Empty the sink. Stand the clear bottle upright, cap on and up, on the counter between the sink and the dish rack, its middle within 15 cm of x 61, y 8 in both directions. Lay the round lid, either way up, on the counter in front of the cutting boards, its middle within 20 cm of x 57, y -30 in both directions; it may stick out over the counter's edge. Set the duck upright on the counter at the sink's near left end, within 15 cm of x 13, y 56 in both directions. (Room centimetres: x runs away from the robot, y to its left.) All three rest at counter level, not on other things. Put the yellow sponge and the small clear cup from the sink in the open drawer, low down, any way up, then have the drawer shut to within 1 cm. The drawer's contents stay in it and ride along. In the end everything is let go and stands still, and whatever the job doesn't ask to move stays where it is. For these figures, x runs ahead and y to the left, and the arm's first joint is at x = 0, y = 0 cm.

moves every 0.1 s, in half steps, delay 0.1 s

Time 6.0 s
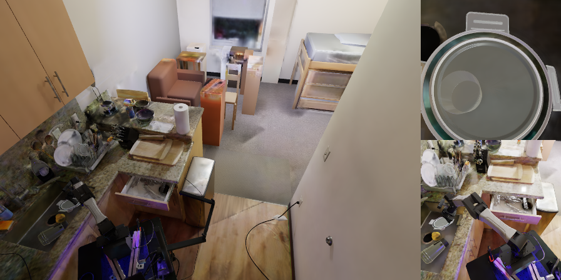C543 R220898488437577493508516598075

hold
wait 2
R508504500504498498500
R518510499510496495500
R516518501510496495500
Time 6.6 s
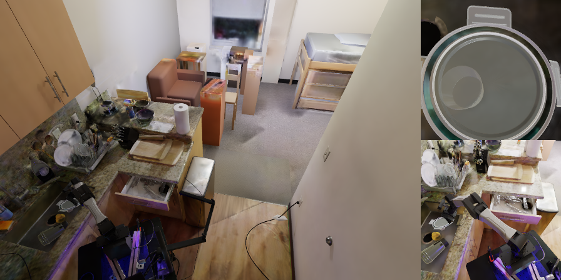C543 R222900486438578492508517598075

R503506514512498499500
R480478533516500507500
R478482533514502507500
R481488529512502507500
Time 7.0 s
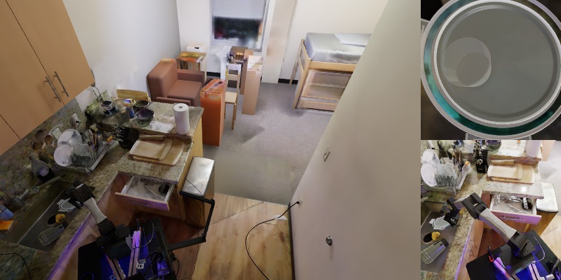C543 R226906483441580490506517598075

R483494527512502505500
R485498525510502505500
R489504521510502503500
R491512520508502504500
